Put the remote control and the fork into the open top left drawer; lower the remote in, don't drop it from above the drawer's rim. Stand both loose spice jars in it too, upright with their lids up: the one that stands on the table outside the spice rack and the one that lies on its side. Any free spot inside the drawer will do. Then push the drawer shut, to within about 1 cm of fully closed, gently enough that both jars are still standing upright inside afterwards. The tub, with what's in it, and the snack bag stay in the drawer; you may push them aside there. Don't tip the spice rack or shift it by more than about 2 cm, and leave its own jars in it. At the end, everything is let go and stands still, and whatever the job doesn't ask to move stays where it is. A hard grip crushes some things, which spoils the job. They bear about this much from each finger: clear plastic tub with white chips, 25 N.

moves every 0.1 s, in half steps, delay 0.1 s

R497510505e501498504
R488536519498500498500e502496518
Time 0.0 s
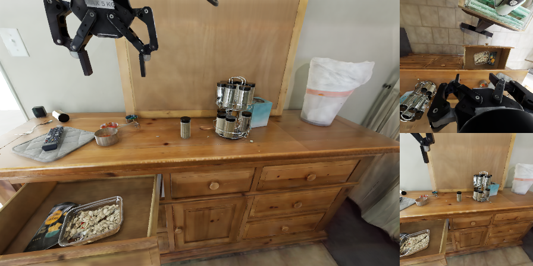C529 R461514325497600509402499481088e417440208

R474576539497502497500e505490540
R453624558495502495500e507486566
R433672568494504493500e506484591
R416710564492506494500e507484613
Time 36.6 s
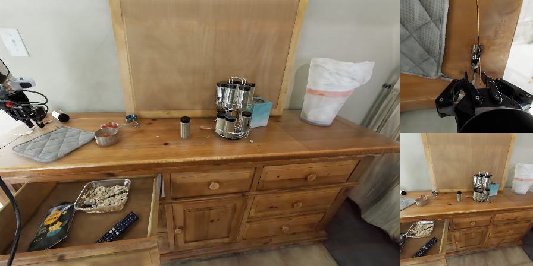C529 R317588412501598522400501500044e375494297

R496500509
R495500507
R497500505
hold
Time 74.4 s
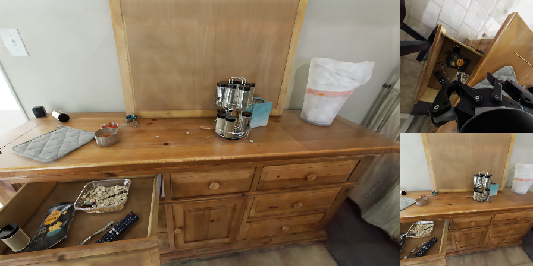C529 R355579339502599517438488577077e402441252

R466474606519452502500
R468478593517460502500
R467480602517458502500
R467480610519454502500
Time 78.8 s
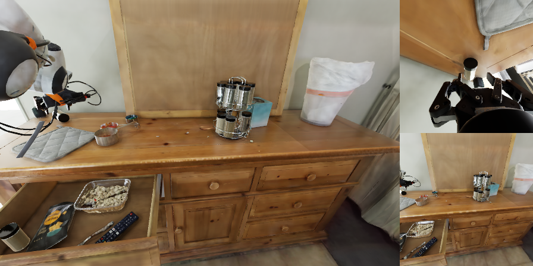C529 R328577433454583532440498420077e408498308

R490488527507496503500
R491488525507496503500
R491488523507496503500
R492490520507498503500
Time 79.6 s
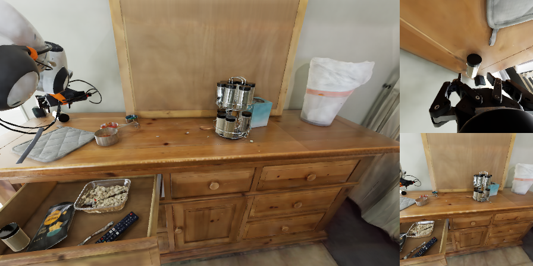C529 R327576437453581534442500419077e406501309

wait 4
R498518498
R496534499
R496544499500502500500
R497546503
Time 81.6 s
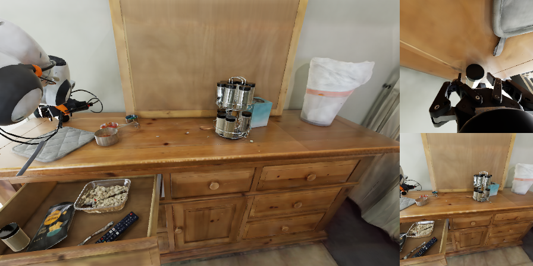C529 R326587436452581534441499419077e404508310

R501502504
hold
hold
hold
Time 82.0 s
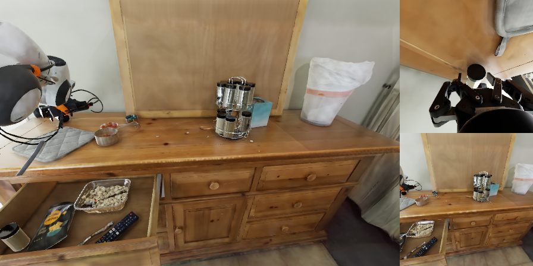C529 R326587437453581535441500420077e404508310

hold
R500500500500500500460
R500500498500500500460
R500500498500500500460
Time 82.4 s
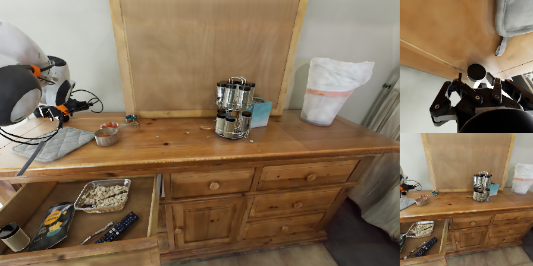C529 R326587437453581535440500420070e404509310

R500500498500500500460
R500500498500500500460
R500500498500500500460
R500452498500500500460
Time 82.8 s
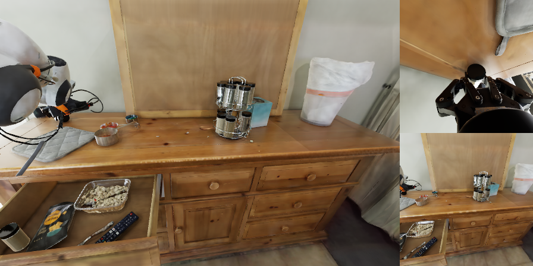C529 R326587437453581535440500420043e404508310

R500404498500500500460
R500406498500500500460
R500424492
R504458483493500497490
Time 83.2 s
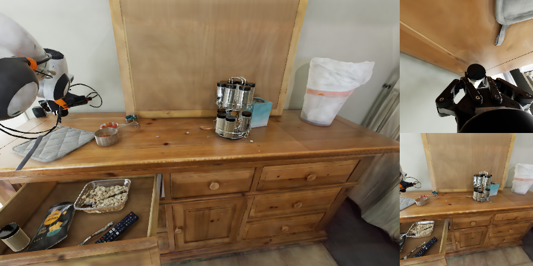C529 R325578439452579538440502420043e403506310

R505486478491500498490
R505498478491500498490
R505498478493498497490
R506494482493498497490
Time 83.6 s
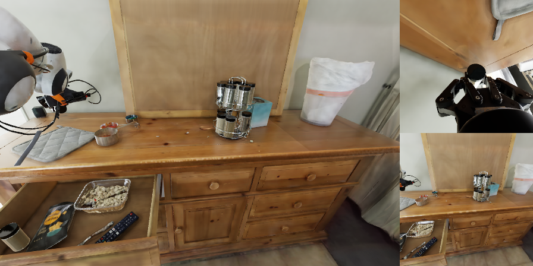C529 R325576439452580537440501420043e404503309

R507490486
R506490492
R503494495
hold
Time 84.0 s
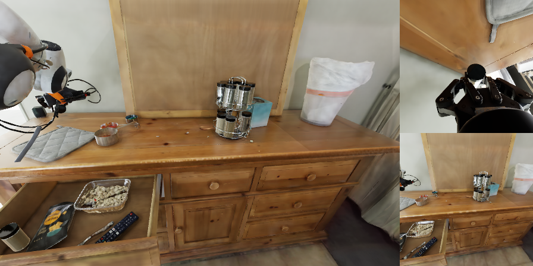C529 R326575437453581535440500420043e404501309

hold
R496502501
R497502503
R497500505
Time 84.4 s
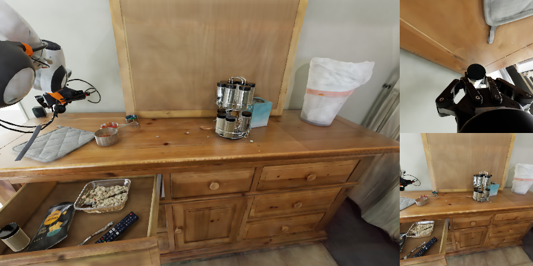C529 R326575436453582534441500420043e405500309

R499500506
R499500506
R499500506
R499500506
R499500504
R519498483502496491490
R540494460502490481490
R557492442500484473490
R574488426500480463490
R586488415501478459490
R589490412501478457490
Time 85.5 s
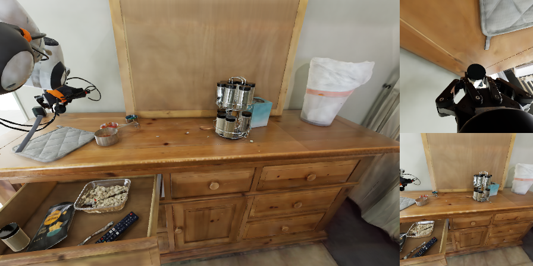C529 R330574431458585531445503417043e408494307

R594490407500476455490
R597492404500476453490
R594492407500476455490
R594490405500476455490
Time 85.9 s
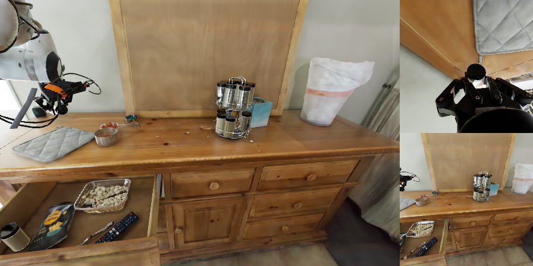C529 R340572421470591527454511412043e412481302

R594488405500476455490
R592486410501476457490
R593484412501476457490
R595484411501476457490
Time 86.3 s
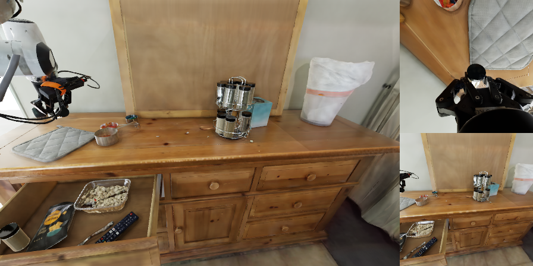C529 R350572410483596524465517408043e413471296

R592484416501476459490
R591482414503476458490
R591480414503476458490
R590480416503476458490
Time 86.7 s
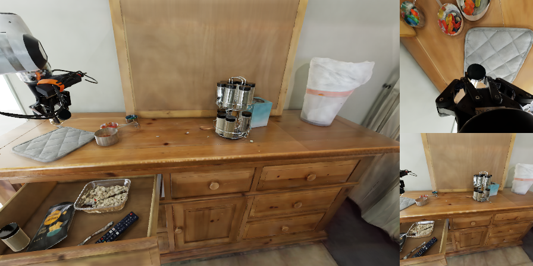C529 R360571400497598522476521405043e414462288

R590478416501476459490
R590478418501476459490
R587478423501476461490
R585476423503474458490
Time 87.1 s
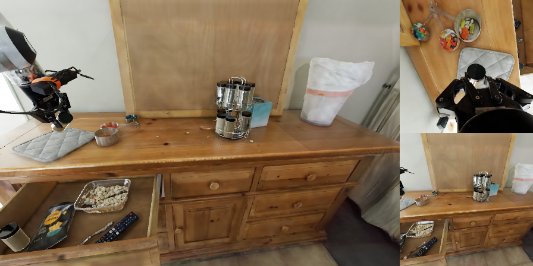C529 R371571389512597521489522403043e413455280

R585476422503474458490
R581476424501474461490
R581476422501474461490
R581474424501474461490
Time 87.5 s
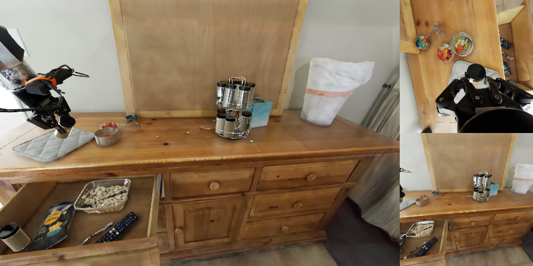C529 R382570378526594522502522402043e412449272

R578474427501474461490
R578474427503474460490
R576474428503474460490
R574474430502474463490
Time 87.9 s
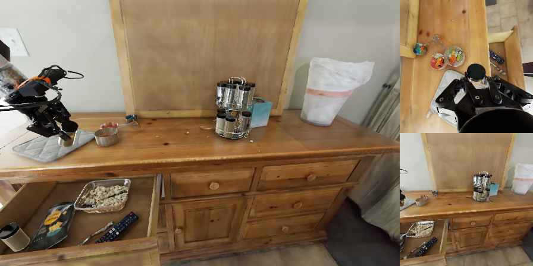C529 R392570368540589524515519403043e410445264

R575478432502476463490
R577484433504476464490
R580488435504476464490
R557486454506482472490
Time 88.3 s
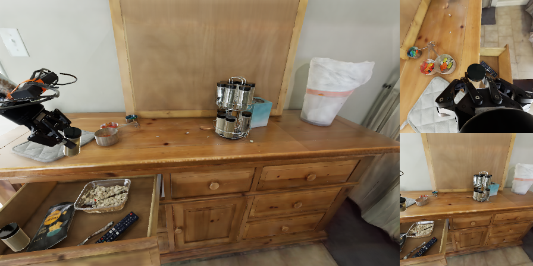C529 R403571357551582527528514405043e409442257

R556492459506484474490
R559498462506484474490
R568506458506482472490
R554504467506486480490
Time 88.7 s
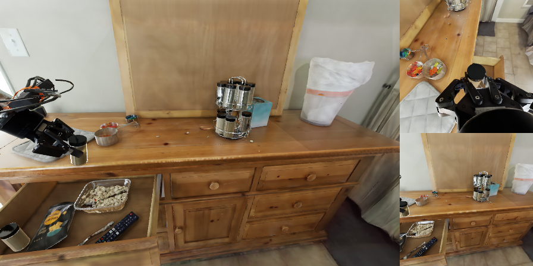C529 R412573350559575530536509407043e409441253

R553510472506486482490
R556516477506486482490
R567524477506484480490
R552520484505488485490
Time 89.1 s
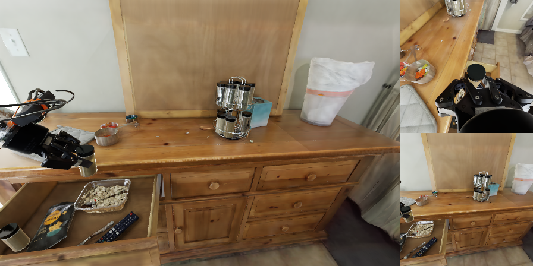C529 R421577344564569534542505409043e410441253

R551534489505490487490
R550544495504490489490
R559558497504490489490
R545550500502492491490
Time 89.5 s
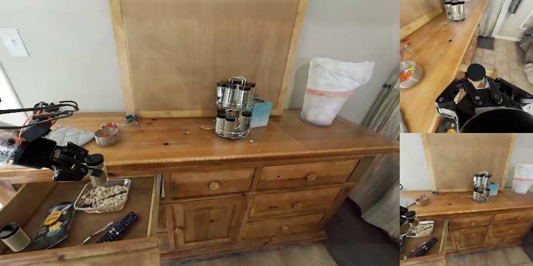C529 R430582340568563537546502411043e411442256

R544558504503492493490
R543564511503492495490
R550572513503492495490
R540560514503494497490
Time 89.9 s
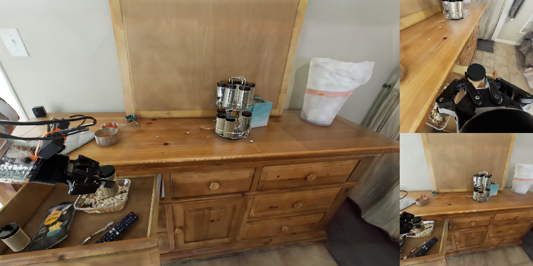C529 R438590337570561538548500412043e414445264

R539566520504494499490
R539570528504494499490
R544580531504494499490
R535568529
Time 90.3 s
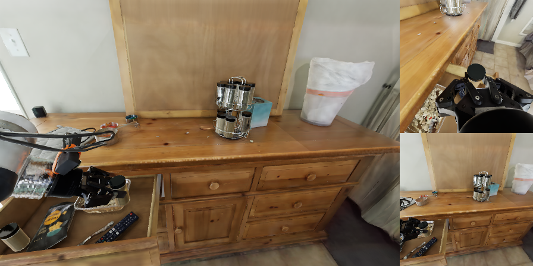C529 R445599336571559539549498413043e418450273

R531578528
R527584531
R527594531505496503490
R521578528
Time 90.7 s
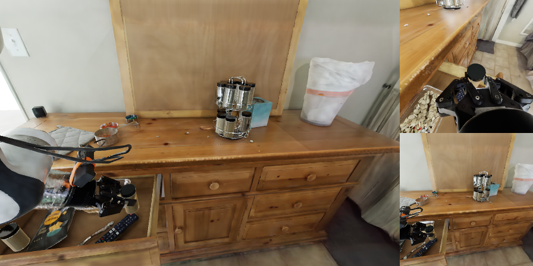C529 R450609337571559539549498413043e421457282

R514584526
R508590527
R504596526504496501490
R501584524
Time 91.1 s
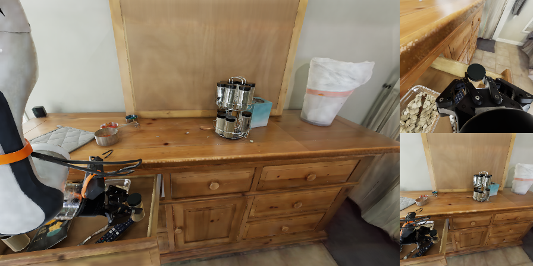C529 R453620337571559538549498413043e424465290

R499580525504496501490
R495570526504494501490
R495560526504494501490
R495552524504494501490
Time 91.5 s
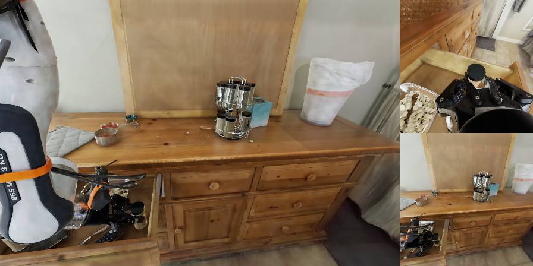C529 R453630337571559538548498412043e426475297

R495544524504494501490
R495538524506494501490
R495532524506494501490
R495530522506494501490
